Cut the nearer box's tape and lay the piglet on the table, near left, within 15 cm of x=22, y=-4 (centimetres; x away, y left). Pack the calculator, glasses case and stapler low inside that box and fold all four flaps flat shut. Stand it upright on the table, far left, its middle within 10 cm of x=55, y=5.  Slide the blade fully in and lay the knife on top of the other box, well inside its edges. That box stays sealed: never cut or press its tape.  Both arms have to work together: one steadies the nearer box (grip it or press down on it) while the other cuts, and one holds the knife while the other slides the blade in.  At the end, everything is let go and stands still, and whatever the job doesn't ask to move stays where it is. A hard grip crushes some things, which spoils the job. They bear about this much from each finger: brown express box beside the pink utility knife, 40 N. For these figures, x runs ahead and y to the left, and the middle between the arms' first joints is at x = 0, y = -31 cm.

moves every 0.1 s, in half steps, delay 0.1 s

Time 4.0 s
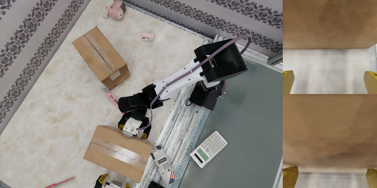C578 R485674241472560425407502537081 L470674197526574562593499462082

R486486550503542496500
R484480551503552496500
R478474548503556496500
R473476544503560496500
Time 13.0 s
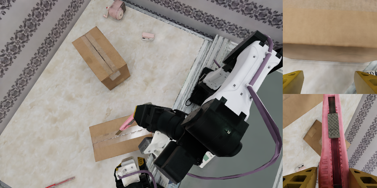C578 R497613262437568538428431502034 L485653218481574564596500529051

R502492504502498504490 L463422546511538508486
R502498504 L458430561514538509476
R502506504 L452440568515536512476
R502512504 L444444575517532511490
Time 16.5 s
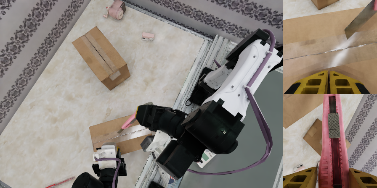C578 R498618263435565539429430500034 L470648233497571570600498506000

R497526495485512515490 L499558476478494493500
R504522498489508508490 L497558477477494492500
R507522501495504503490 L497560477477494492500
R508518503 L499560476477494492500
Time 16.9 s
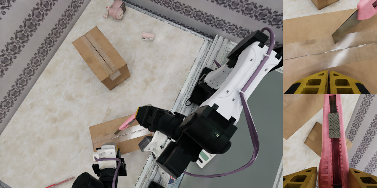C578 R497622262433563540434425506034 L470648233497571570600499506000

R509516504 L499556476478494493500
R516514505 L499558476477494492500
R523514506501502493490 L497560477477494492500
R530512505501502493490 L497560477477494492500
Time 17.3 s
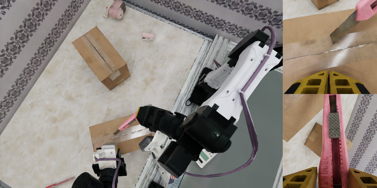C578 R497623262432561540436424508034 L470648233497571570600499506000

R535510506501502493490 L499558476477494492500
R539510509501502493490 L499558476478494493500
R541508514501502493490 L499558476478494493500
R541504514501504493490 L499558476477494492500
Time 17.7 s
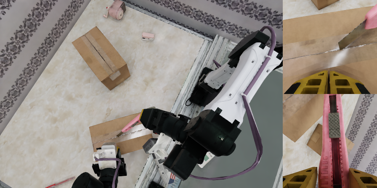C578 R500624261432562539436424508034 L470648233497571570600499506000

R542504516501504493490 L499560476477494492500
R541504513502502495490 L497560477477494492500
R539504509 L499560476477494492500
R532502510502500495490 L497558477477494492500
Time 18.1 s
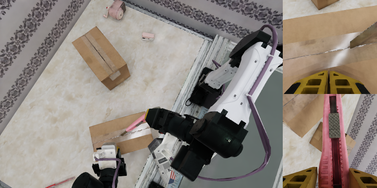C578 R504624261432562539436424508034 L470648233497571570600499506000

R523504508499500494490 L499558476477494492500
R515506508499498494490 L499558476477494492500
R508510507499498494490 L499558476478494493500
R504512507501500493490 L499558476477494492500
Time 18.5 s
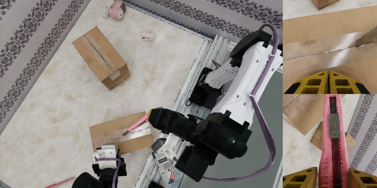C578 R506624261431561539436424508034 L470648233497571570600499506000

R504512507501500493490 L499558476477494492500
R505512509501500493490 L497560477477494492500
R506510508503500492490 L499558476477494492500
R506510508503500492490 L499558476477494492500
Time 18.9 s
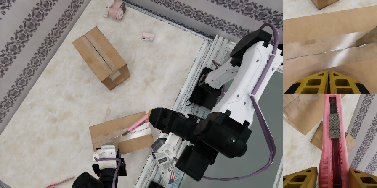C578 R506625261431561539436423508034 L470648233497571570600499506000

R506508508503500492490 L499558476477494492500
R506508508501500493490 L499558476477494492500
R506508506501500493490 L499558476477494492500
R505508504501500493490 L499558476477494492500
R505508504501500493490 L499558476477494492500
R505508504501500493490 L499558476477494492500
R505506504 L499558476477494492500
R505506504 L499558476477494492500
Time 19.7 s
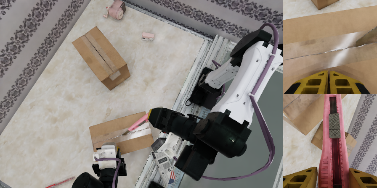C578 R506625261432562539436424508034 L470648233497571570600499506000

R505506502 L499558476477494492500
R505506502 L499558476477494492500
R505506502 L499558476477494492500
R505506502 L499558476477494492500
R504504503 L499558476477494492500
R504504503 L499558476477494492500
R504504503 L499558476477494492500
R504504503 L499558476477494492500
R504504503 L499558476477494492500
R504504503 L499558476477494492500
R504504503 L499558476477494492500
R503504501 L499558476477494492500
R503504501 L499558476477494492500
R503504501 L499558476477494492500
R503504501 L499558476477494492500
R503506501 L499558476477494492500
R502508499 L499558476477494492500
R502508499 L497558477478494493500
R503508501 L498556479480494492500
R502508499 L493542488485496497500
R502508499 L491526496490498498500
R502506499 L489512501493498499500
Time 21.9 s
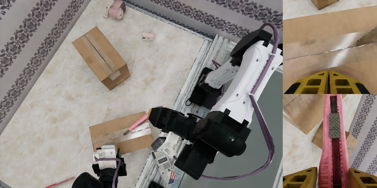C578 R506625262433562539435425508034 L470648233497571570600499506000

R502506499 L488498504494498501500
R502506499 L485488506485496497500
R502506499 L480478509477496492500
R501504497 L463478524466494486500
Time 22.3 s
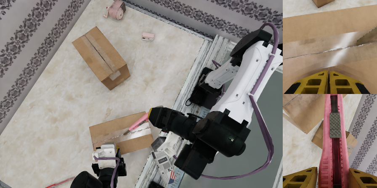C578 R506626262433562540435425508034 L470648232498573569600497506000

R501504497 L452486537459492486500
R501504497 L444494552459494486500
R501504497 L443500555461494487500
R501504497 L453500540470494491500
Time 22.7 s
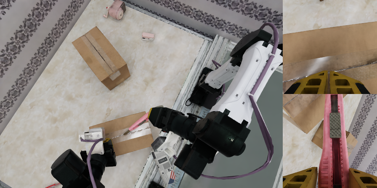C578 R506626262433562540435425508034 L464645239505583555599489508000

R501504497 L461510534483496498500
R501504497 L468518530493496504500
R500504496499498498490 L473530526496498505500
R500504496498498496490 L473534526496498505500
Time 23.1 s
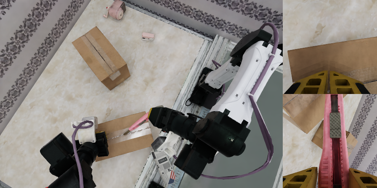C578 R506626262433562540435425507034 L459646244509588546598485511000

R495504496492496493490 L476536515493496504500
R492502493488494490490 L482540505488496504500
R488506495476492488490 L484542499486496503500
R487508493466492486490 L487544498485496501500
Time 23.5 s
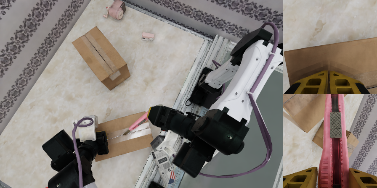C578 R506626263434564539433426509034 L459649244510590543598484512000

R488510495459490487490 L487544498485496501500
R486510496456490489490 L487544498487496500500
R487510500460492492490 L488542499487498500500
R488506502463494495490 L488544499487498500500
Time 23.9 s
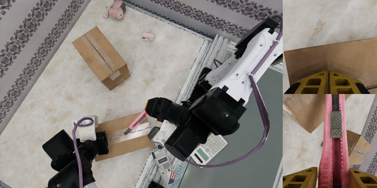C578 R505628267440575528427435521034 L459649244510590543598484512000

R489496497476496501490 L488544499487498500500
R490486494488498507490 L487544498487498500500
R482462491491504516490 L488542499487498500500
R484458491493504517490 L488542499487498500500
